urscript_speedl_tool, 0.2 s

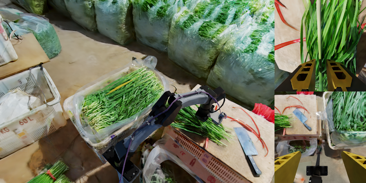R 574 604 131, 32 88 35, 74 0 -68, 93. L 388 854 599, 22 97 12, -61 23 -76, 20. Camera 929, 0 73 69, 100 0 0

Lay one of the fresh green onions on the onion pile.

speedl(in_tool([0.000, 0.000, 0.000, 0.00, 0.00, 0.00]), a=5) # right
rq_move(0) # right
speedl(in_tool([-0.100, -0.006, -0.157, 0.14, 0.04, -0.29]), a=5) # left
rq_move(197) # left
